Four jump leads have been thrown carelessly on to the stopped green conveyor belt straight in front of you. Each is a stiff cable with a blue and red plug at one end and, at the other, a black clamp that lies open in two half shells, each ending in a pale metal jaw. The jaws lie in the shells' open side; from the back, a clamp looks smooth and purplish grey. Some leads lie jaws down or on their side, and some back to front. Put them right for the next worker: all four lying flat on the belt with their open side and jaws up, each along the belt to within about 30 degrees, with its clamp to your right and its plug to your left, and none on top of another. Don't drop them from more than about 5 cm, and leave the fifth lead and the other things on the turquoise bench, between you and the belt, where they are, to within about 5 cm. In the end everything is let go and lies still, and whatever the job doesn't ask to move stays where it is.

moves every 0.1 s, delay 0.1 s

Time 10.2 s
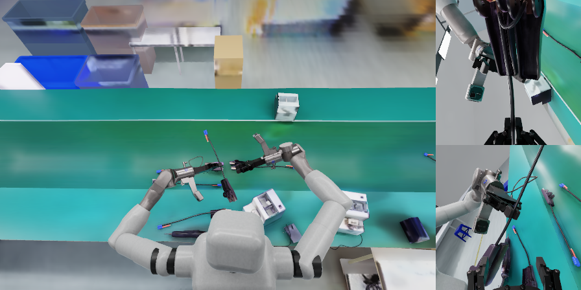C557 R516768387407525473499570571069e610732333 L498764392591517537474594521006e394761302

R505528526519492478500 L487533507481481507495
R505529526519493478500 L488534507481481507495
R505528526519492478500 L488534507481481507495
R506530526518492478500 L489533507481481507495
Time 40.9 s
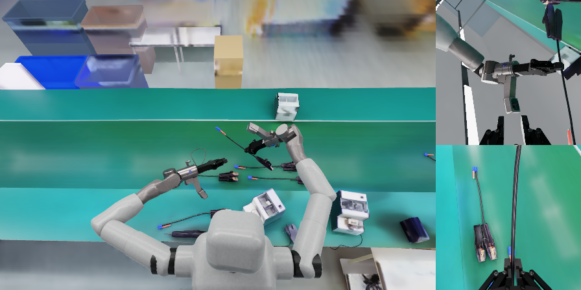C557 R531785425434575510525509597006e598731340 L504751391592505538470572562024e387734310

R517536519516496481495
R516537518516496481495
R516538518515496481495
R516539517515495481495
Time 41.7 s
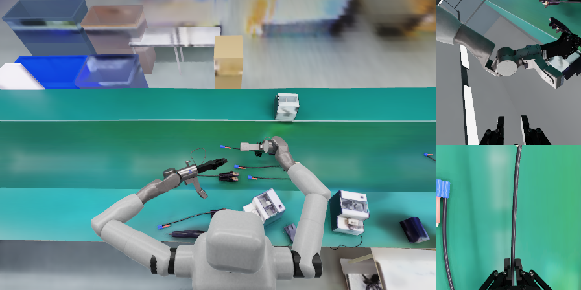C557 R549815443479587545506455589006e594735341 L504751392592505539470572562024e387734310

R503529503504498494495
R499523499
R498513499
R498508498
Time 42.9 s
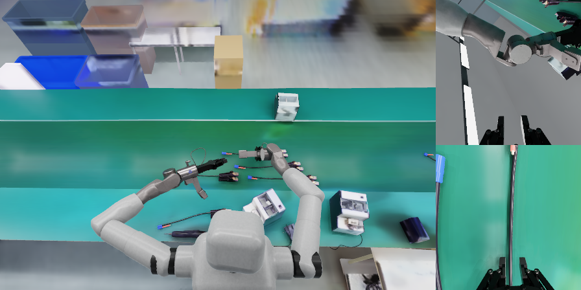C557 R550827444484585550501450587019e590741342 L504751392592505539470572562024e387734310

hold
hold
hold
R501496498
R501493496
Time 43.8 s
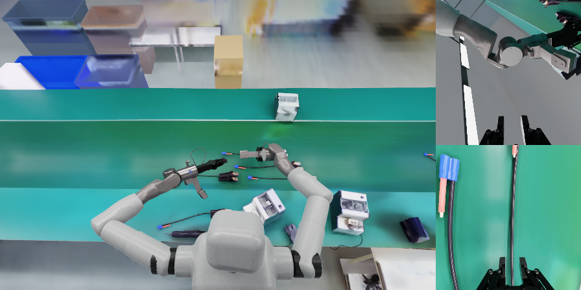C557 R552819439485586549501451587019e598736339 L504751392592505539470572562024e387734310

R504470487
R503477491
R501488495
R499494500
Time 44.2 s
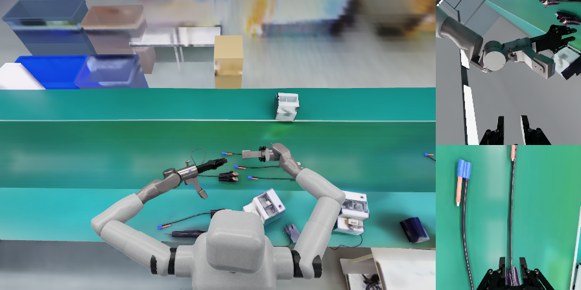C557 R554810433485586549501450587019e606731336 L504751392592505539470572562024e387734310

R499498501
R499498501
R499498501
R499498501
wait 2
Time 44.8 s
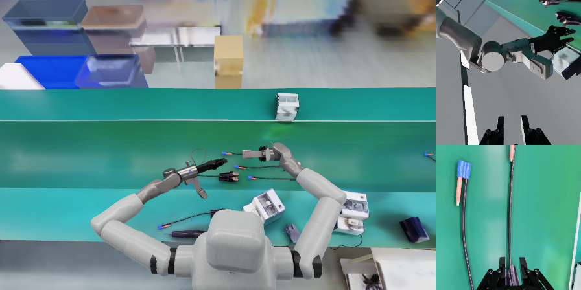C557 R554809433485586549501450587019e606730335 L504751392592505539470572562024e387734310

hold
hold
hold
hold
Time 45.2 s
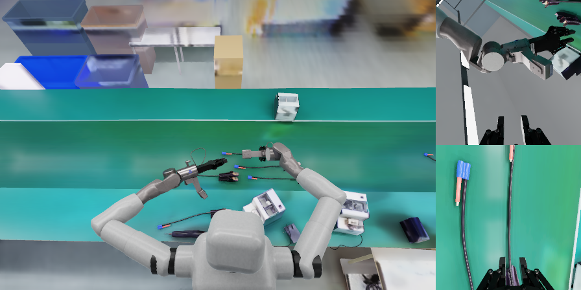C557 R554809434484586549501450587019e606730336 L504751392592505539470572562024e387734310

hold
hold
hold
hold
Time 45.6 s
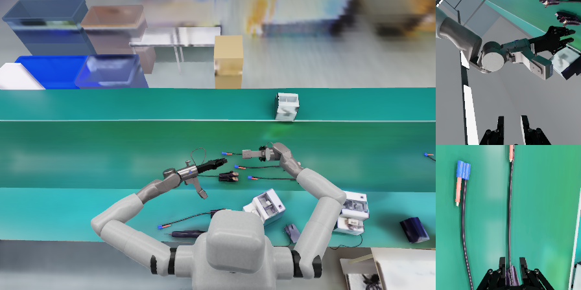C557 R553809434484586549501450587019e606730336 L504751392592505539470572562024e387734310

hold
hold
hold
hold
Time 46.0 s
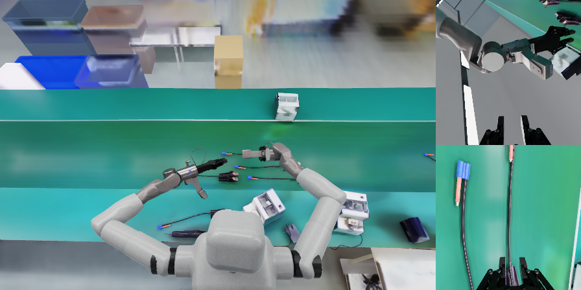C557 R553809434484586549501450587019e606730336 L504751392592505539470572562024e387734310

done
